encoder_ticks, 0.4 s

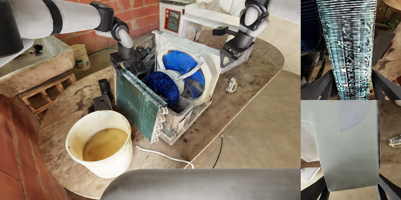R joints -71 40 -53 -79 29 72 -47, 593 -245 287, 20 9 -97, 63 -77 6, 60. L joints -84 32 -79 -66 -11 -28 -75, 564 168 255, 3 13 -99, -59 80 9, 54. Torso joints 665. Base. Camera 60 59 612, 70 2 -71, 0 -100 -2
1237,2507,1445,1152,2380,2866,1510,60,1094,2411,1153,1301,1926,1734,1195,54,665,0,0,2048

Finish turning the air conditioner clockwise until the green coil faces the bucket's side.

1213,2511,1432,1161,2400,2861,1512,75,1082,2410,1157,1299,1936,1734,1182,69,665,0,0,2046
